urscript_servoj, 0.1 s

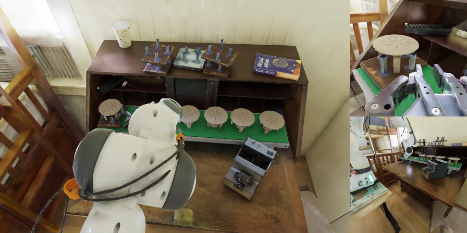R joints -50 29 37 -123 112 133 19, 680 -12 152, 79 57 -24, 60 -80 5, 26. Camera -18 -202 947, 64 -1 -77, -6 -100 -4
servoj([-0.8712, 0.5098, 0.6520, -2.1531, 1.9478, 2.3298, 0.3401])
rq_move(180)

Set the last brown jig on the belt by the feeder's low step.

servoj([-0.8700, 0.5228, 0.6554, -2.1656, 1.9174, 2.3216, 0.3826])
rq_move(178)
